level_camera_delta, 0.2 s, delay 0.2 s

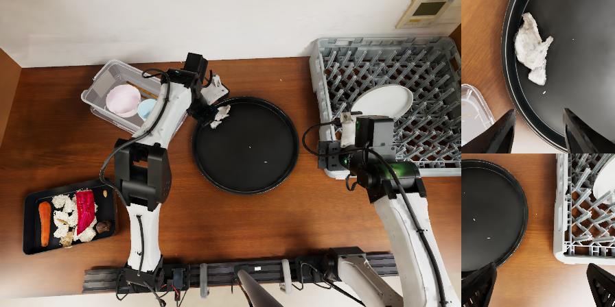R 270 670 276, -2 83 56, 100 -1 5, 85. L -76 794 439, 19 97 16, 69 -1 -73, 44. Camera 897, 0 93 36, 100 0 0

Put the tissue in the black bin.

R500500500500500500499 L502507504499499503501
